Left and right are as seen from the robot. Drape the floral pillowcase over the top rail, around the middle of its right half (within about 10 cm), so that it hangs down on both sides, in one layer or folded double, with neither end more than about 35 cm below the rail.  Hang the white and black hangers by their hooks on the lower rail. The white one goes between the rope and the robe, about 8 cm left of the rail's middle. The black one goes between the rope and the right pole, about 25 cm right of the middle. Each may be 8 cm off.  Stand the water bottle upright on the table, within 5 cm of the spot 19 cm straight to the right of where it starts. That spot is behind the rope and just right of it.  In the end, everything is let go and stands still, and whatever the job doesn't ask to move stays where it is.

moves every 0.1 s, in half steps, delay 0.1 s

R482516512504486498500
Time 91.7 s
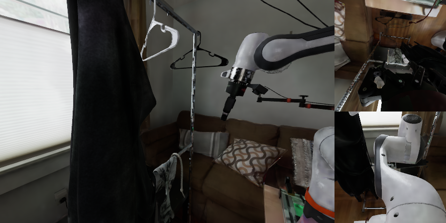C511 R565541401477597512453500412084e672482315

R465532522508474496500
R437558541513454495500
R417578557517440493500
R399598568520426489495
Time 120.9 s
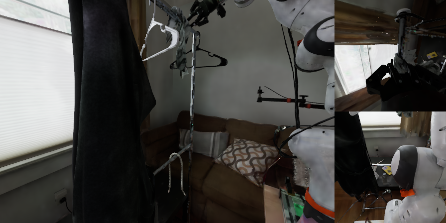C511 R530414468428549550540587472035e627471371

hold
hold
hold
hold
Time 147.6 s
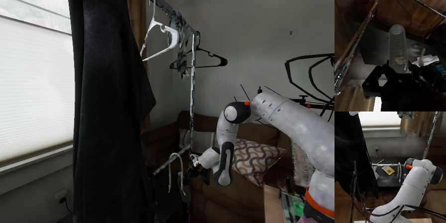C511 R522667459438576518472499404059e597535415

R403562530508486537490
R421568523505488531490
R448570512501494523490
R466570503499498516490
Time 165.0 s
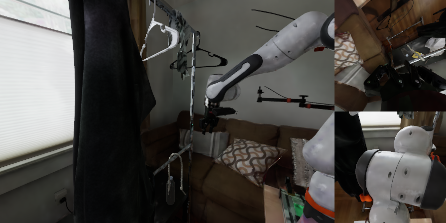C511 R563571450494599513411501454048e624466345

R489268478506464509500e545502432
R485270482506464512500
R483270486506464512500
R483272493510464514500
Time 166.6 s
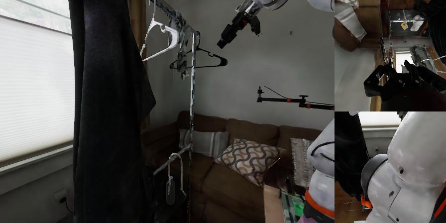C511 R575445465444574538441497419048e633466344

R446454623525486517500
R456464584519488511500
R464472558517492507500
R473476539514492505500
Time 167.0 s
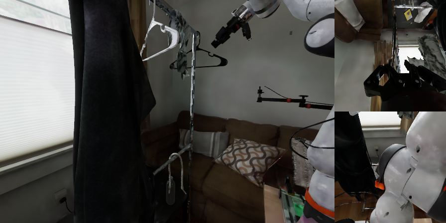C511 R572441479437566540444498417048e630467356

R474480531512494504500
R475484529510492502500
R475490529510494502500
R479494530509494501500
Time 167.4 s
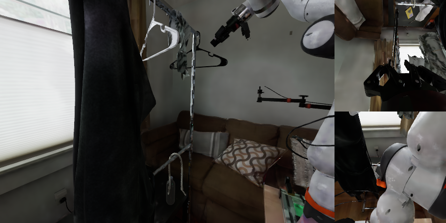C511 R570438480436564541445499416048e629468358

R485498521504496501500
R492498511
R498496503
R502496497
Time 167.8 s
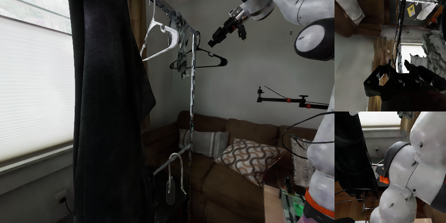C511 R568438484435563542447501415048e627468361

R503498492
R501500491
R500504493
R500506493
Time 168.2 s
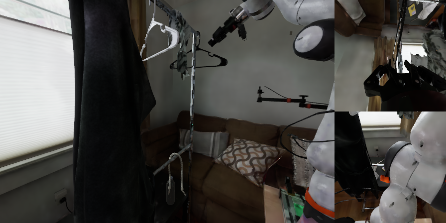C511 R568437484435563542447502415048e627468362

R500506493
R500506493
R500506493
R502504494
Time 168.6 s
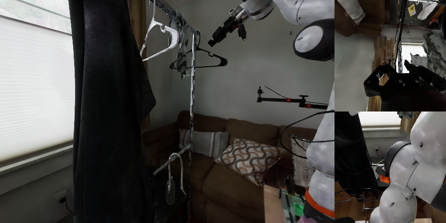C511 R568437484435563542447502415048e627468362

R502504494
R502502497
R501502496
R501500496
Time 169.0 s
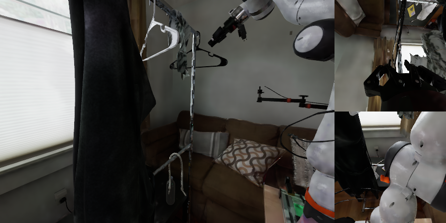C511 R568438484435563542447502415048e627468362

hold
hold
hold
hold
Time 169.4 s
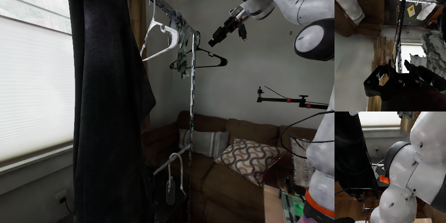C511 R568438484435563542447501415048e627468361

hold
hold
hold
hold
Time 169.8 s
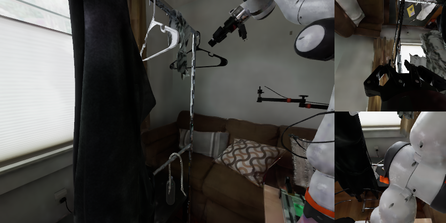C511 R568438483434563541447501415048e628468361

hold
hold
hold
hold
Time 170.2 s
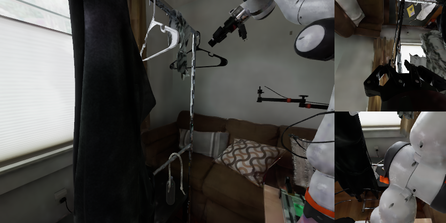C511 R568438483434563541447501415048e628468361

hold
hold
hold
hold
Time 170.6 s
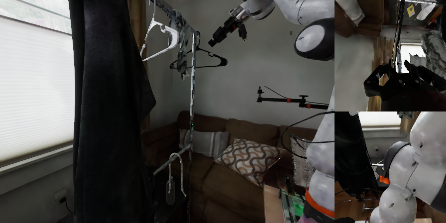C511 R568438483434563541447501415048e628468361

hold
hold
hold
hold
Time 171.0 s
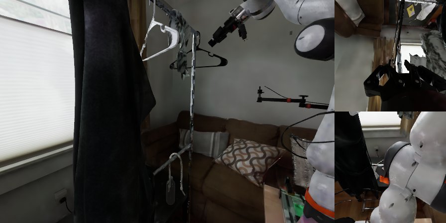C511 R568438483434563541447501415048e628468361

hold
hold
hold
hold
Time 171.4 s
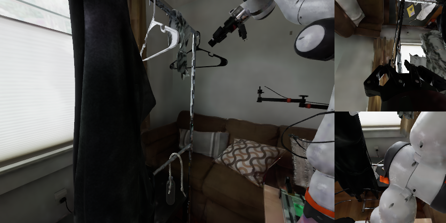C511 R568438483434563541447501415048e628468361

hold
hold
hold
hold
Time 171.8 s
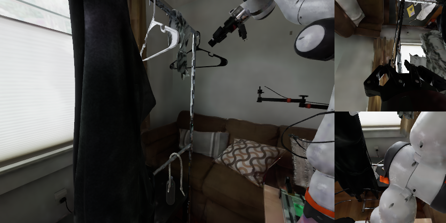C511 R568438483434563541447501415048e628468361

hold
hold
hold
hold
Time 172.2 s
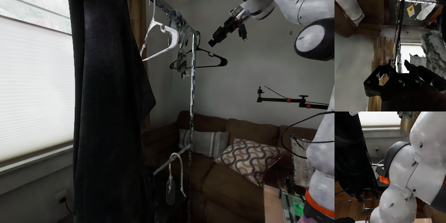C511 R568438483434563541447501415048e628468361

hold
hold
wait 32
R486514510
R472528519503502500500
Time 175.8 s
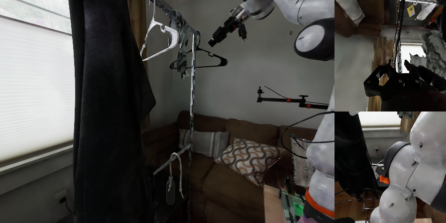C511 R568438484435563542447501415048e627468361

R460542526
R453552526500502500500
R457548519
R465542512
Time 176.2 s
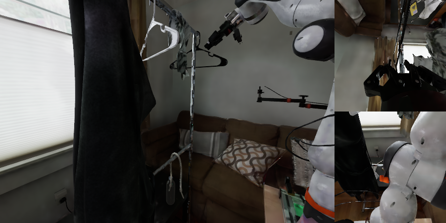C511 R563442488435563543446503416048e626469362

R481528503
R491516496
R499510492500502500460
R501506491500502500460
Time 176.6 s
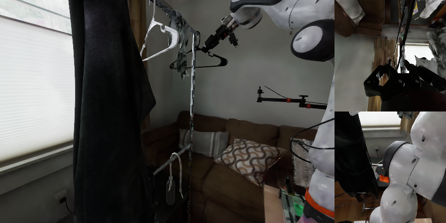C511 R559446490435563543446502416048e625469363

R500508490499500502460
R499508487497500500465
R501506488497500500474
R504504488499500502483
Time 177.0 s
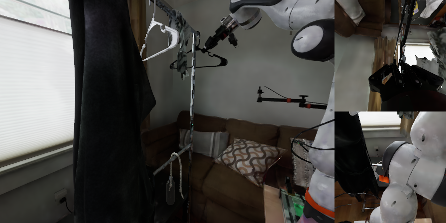C511 R559446491436563544445502416012e625469362

R506502492500500500493
R506500495500500500493
R506500499500500500493
R503500502
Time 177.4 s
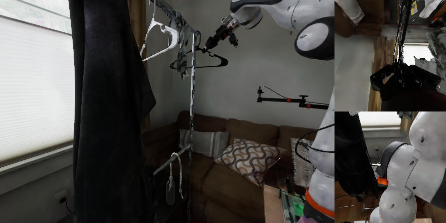C511 R559447489436563543445502416007e626468361

R502500504
R499500504
hold
R497466505505500506493
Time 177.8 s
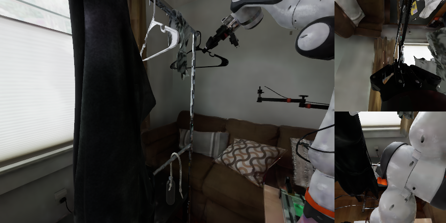C511 R559447489436563544445502416007e626468360

R494434505509500511493
R542430471506502509493
R592434438502502504493
R623508422490508483493
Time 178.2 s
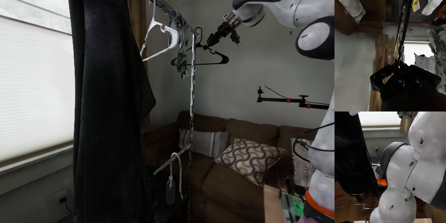C511 R562441488435560547444504418007e627468359

R633580415479512464493
R611656428472516446493
R582700445467518438493
R556722451465518439493
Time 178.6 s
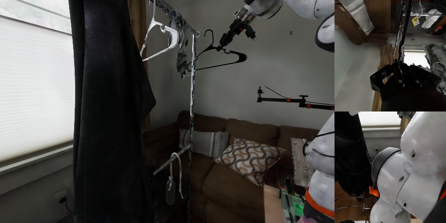C511 R580446480448571548439508421007e631466350

R545728453465516442493
R534726444467514450493
R529722435469512457493
R514714427471510468493
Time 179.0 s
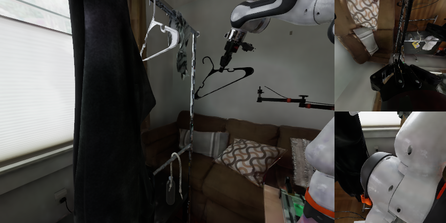C511 R586484474480592535437516424007e631466343

R502708423476508476493
R488702419477506484493
R480700417480504491493
R471696419482504495493e519502472
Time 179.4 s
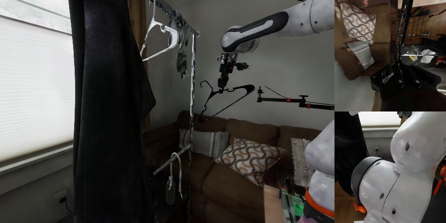C511 R584517464494598520438512423007e631466339

R466694420485506497493e518502481
R454692426491512503493
R446690433497516508493
R438688445502522514493
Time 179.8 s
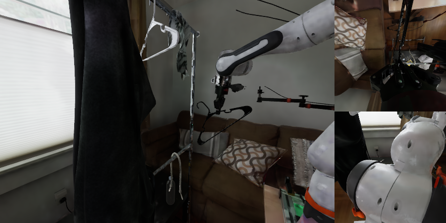C511 R577548453497599512437508423007e632466338

R429688451507528517493
R421682462510530521493
R419676473510530524493
R418670492508528523493
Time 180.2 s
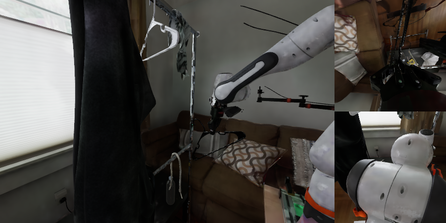C511 R568577445493598518429507430007e629466341

R419666507506524523493
R422654528508518523493
R424646547511514522493
R430628561516510523493
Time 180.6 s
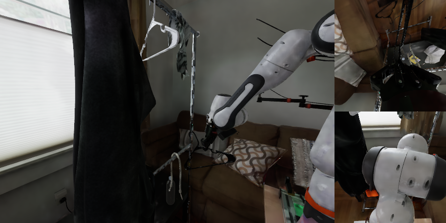C511 R559598443485596524423504437007e621467352

R436616570522508525493
R442602579526506526493
R446594584530506523493
R452592579533504523493
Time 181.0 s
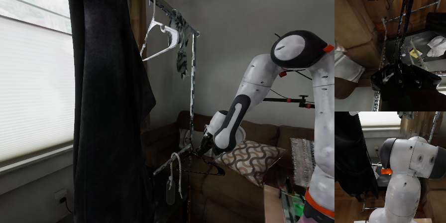C511 R550616450471589536421499439007e608476374

R460594575533504523493
R473600564533506523493
R482604558532506520493
R488598552532506517493
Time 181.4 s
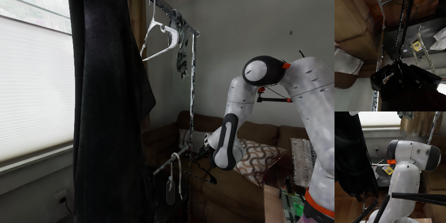C511 R544626455460577549421498439007e595491388

R487592550529506515493
R491566545523504509493
R493544541515504503493
R495524538511504498493
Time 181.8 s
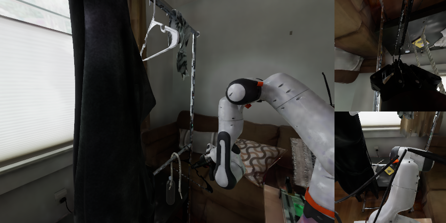C511 R543637457454568557421497439007e586507397

R500512534508504496493
R501506530508504496493e490514500
R503506527506504495493
R502508521505502496493
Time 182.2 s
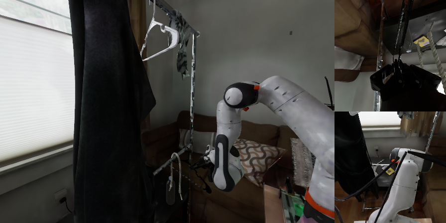C511 R542638459454566559420498440007e585511399

R501510513
R503510507
R504506505
hold
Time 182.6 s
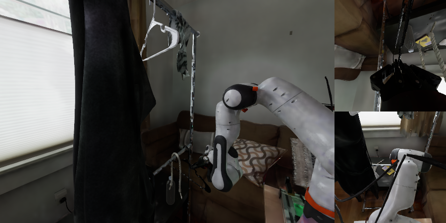C511 R542639461455565561419500441007e584512399

hold
hold
hold
hold
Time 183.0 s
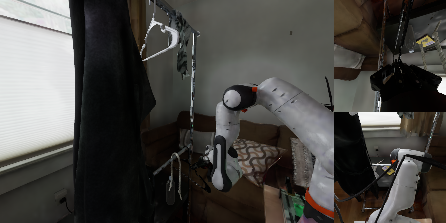C511 R542640462455565561419500441007e584513399

hold
hold
hold
hold
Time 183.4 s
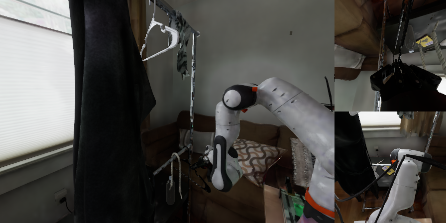C511 R542640462455565561419500441007e584513399

hold
hold
hold
hold
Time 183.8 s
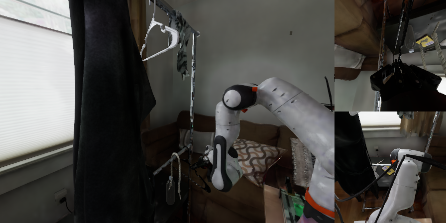C511 R542640462455565561419500441007e584513399

hold
hold
hold
hold
